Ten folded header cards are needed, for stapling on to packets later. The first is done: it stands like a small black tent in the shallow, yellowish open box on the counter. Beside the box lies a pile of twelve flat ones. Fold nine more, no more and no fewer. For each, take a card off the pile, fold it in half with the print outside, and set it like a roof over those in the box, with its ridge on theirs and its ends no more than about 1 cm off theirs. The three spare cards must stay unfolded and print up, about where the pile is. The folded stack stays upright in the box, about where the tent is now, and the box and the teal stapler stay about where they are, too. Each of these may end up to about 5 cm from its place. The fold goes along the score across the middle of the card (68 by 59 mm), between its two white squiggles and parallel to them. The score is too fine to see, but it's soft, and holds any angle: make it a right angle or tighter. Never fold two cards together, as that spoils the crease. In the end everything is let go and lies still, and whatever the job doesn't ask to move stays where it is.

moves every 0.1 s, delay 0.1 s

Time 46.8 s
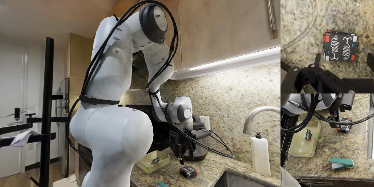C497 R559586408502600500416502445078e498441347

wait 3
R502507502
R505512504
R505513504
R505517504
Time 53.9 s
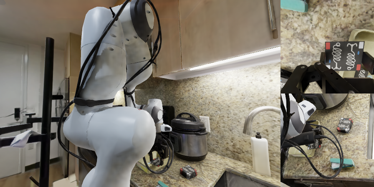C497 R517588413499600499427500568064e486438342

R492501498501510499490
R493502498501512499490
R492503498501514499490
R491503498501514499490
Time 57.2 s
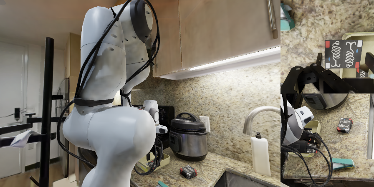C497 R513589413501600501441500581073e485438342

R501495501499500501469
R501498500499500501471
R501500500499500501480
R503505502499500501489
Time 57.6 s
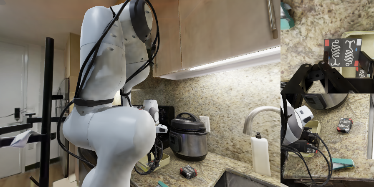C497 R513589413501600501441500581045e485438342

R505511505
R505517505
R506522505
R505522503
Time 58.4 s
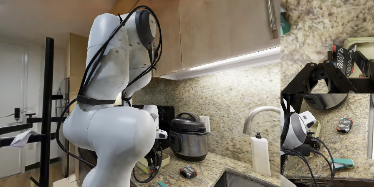C497 R512597412500600500441500580034e488440349

R506502502
R506501503
R506500503
R506500503500501500526
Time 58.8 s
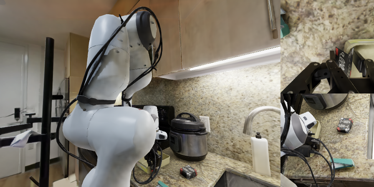C497 R512597412500600500441500581034e488440349

R506500502500500500526
R504501501500500500524
R502501501500500500516
R501494500500500500507
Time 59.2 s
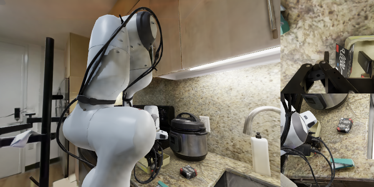C497 R513597413500600500442500581060e489440349

R500487499
R499471499500499500518
R498456497499499501519
R498459496499477501517
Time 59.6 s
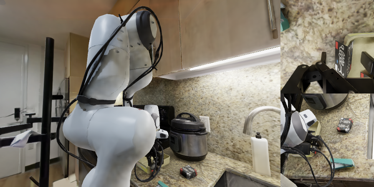C497 R514594414501600500442501581069e488439347

R496468496500454501509
R494481495500438501500
R492491494500430502500
R491496493499426502500
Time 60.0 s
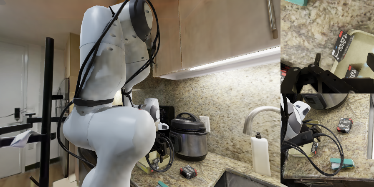C497 R516587414502600500409502541078e484437341

R490496493499424502500
R490496494499423502500
R490496495499423502500
R490499495499445503500
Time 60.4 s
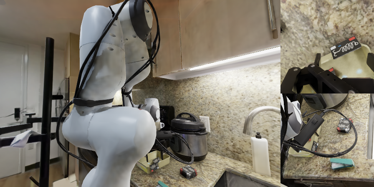C497 R516587414502600500406502466078e484437341

R491502495500468502500
R491505496500485502500
R491507497500492502500
R491509497500496502500
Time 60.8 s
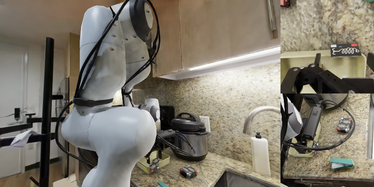C497 R516588413501600499418501443078e485437342

R492508499501497502500
R493505500502498502500
R494503501502498501500
R494500501
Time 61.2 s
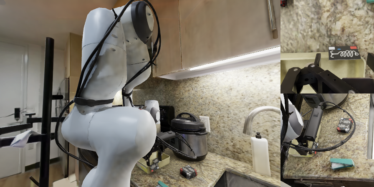C497 R515590413501600498418500442078e486438343

R494499501
R494499501
R494499501
R494499500
R495499499
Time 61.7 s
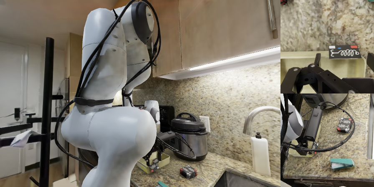C497 R514590413501600499419500441078e486438343

R497499498
R499499498
R500498498
R500498499
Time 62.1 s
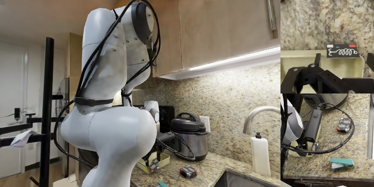C497 R514591413500600500419500441078e485438343

R500497500
R499498500
hold
hold
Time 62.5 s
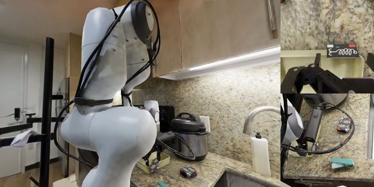C497 R514590413500600500419500441078e485438343

hold
hold
hold
R500500500500500500474
R500500500500500500474
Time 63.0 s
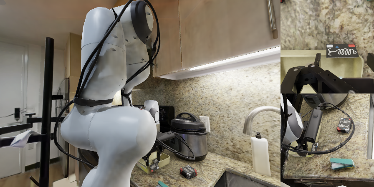C497 R514590413500600500419500441076e485438343

R500500500500500500476
R500500500500500500485
R500500500500500501493
hold
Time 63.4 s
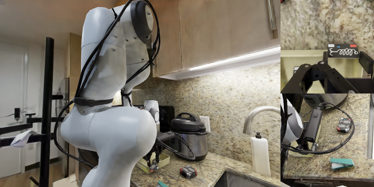C497 R514590413500600501419500441055e485438342

R502491501
R504481503
R506472504
R508466505
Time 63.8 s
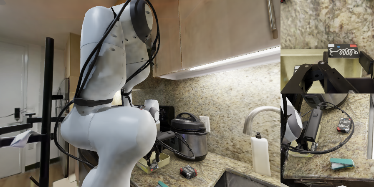C497 R514587413500600501419500441055e484437340

R509472511499499499490
R510481516498498499490
R512492528497497499490
R513500536496496499490
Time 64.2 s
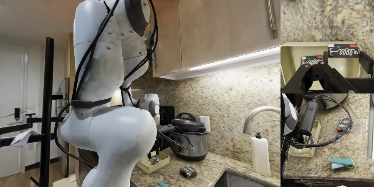C497 R515580417500600502419501441055e482436337

R512505533496496499490
R512509532496496498490
R512511530496496498490
R511510528496496498490
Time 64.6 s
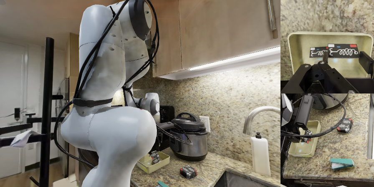C497 R517580426501600501422501438055e485438343

R511509526496497498490
R509508520496498499490
R509508517496498499490
R509507515496498498490
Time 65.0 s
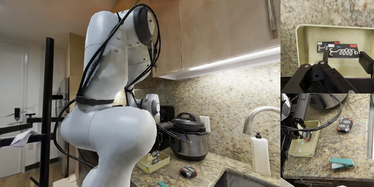C497 R518581431500600500423500436055e486439347

R509507515497498498490
R508506514497498498490
R508507514497498498490
R508506513496498498490
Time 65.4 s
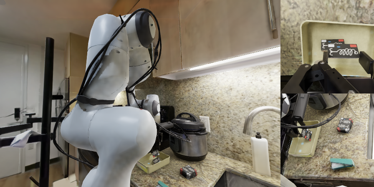C497 R519581434501600500424501435055e488440350

R507506511497499498490
R507505508497499498490
R506505506497499498490
R506505505497500498490
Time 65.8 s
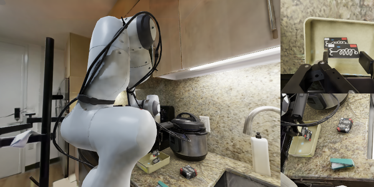C497 R519582435501600499424500435055e488441351

R506504504497500498490
R506504504497500498490
R505504504
R503503503
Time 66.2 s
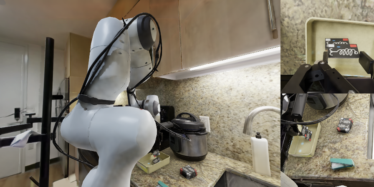C497 R520582436503600497425500434055e489441353

R502502502
hold
hold
hold
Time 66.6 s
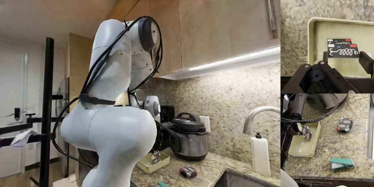C497 R521583437503600496424500434055e489442354

R500499498
R500499498
R500499498
R500499498
R500499498
R500499498
R500499498
R500505502502499500490
R501511505504498500490
R501512505504498500490
R501517504504498500490
R501519503503498500490
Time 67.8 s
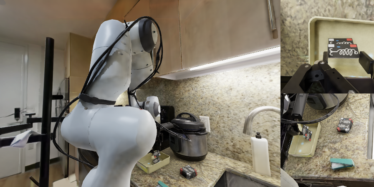C497 R521585437503600498424501435055e490443355

R501519502502498500490
R501517501
R500516501
R500514501
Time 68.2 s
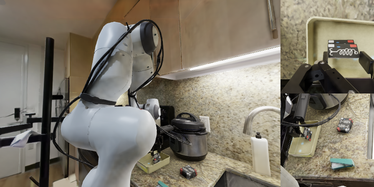C497 R520588437503600498425501434055e491444357

R500513499
R500512499
R500510499
R501507500
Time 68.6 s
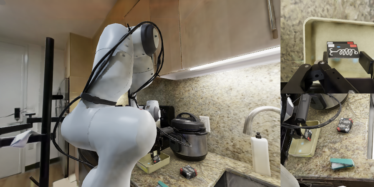C497 R520591436503600498425501434055e491444358

R501506501
R502505502
R502505502
R501505502
R501504501
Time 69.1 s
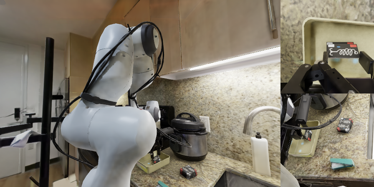C497 R520591436503600499425502434055e492444358

R501503500
R501502500
hold
hold
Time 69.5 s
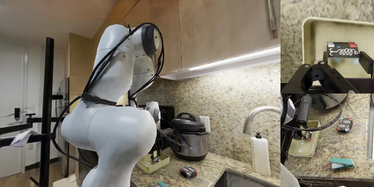C497 R520592436503600500425502434055e492445359

hold
hold
R501499500500500500514
R501499500500500500510
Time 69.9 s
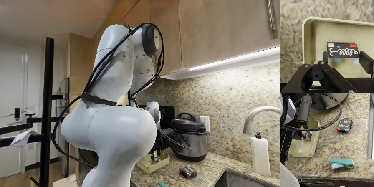C497 R520592436503600500426502433055e492445359

R501499500500500500510
hold
hold
hold
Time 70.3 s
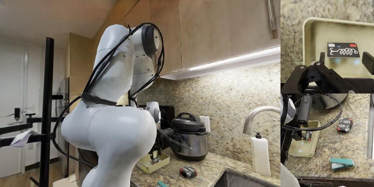C497 R520592436503600500426502433065e492444358

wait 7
R499487501
R499475501
R509474493500503501513
R517477484500506501513
R527486474499507502511
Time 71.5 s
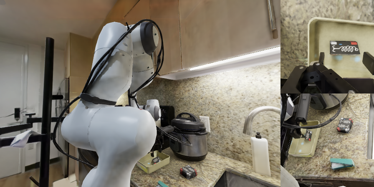C497 R523587437504600501425504434075e491443356

R532494467499507502500
R533499463499507502500
R523500471499506502500
R521500473499505502500
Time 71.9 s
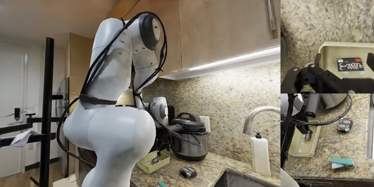C497 R535585428504600500421504439078e492442352

R522501474500505502500
R527501471500506502500
R521501475500505502500
R523503475501505502500
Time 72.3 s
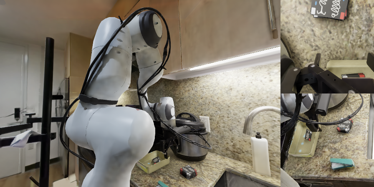C497 R544586421504600499418503443078e494441350

R524505475501506502500
R526507474501506502500
R522507478501505502500
R518513483501505501500
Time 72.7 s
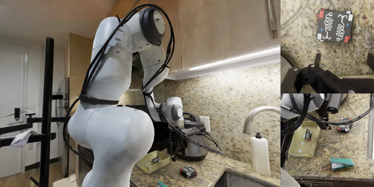C497 R554587413503600499415502447078e497442349

R513517488501505501500
R509520491501505501500
R507519493501504502500
R506517494501504502500
